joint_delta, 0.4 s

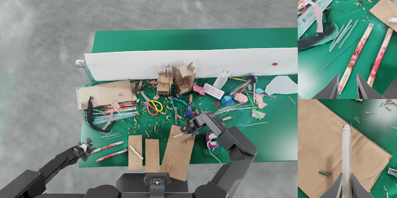R joints -58 43 73 -74 -14 75 4, 402 -212 73, -18 47 -86, 93 36 0, 12. L joints 42 -89 -83 107 61 -16 -9, 300 369 125, 46 -45 -76, -71 -71 0, 25. Camera 60 31 1271, 45 -1 -90, -1 -100 0

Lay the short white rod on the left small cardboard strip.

R500502503498506504494488 L500500500500500500500501
